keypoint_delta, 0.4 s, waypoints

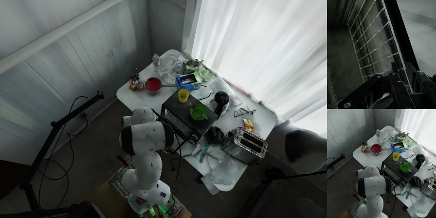R 5 1191 489, 79 57 24, -54 82 -17, 21. Camera 1268, 0 89 45, 100 0 0

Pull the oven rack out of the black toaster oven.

R480500481489517495512483502
